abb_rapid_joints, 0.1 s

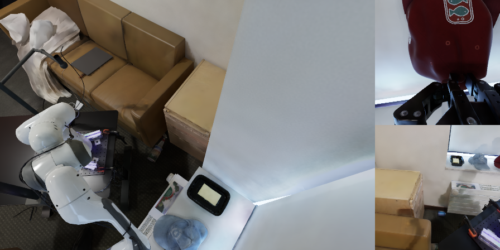R joints -52 53 -9 -66 12 139 -11, 459 -725 205, 21 -29 -93, 82 58 0, 17. Camera 622 -485 1258, 4 45 -89, 100 -7 0
MoveAbsJ [-52.1,53.4,-8.8,-65.7,12.1,139.3,-11.2], vmax, fine, tool0;
g_MoveTo 17.2;

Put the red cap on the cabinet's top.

MoveAbsJ [-50.4,41.5,-9.5,-82.2,11.7,143.7,-11.8], vmax, fine, tool0;
g_MoveTo 0.0;
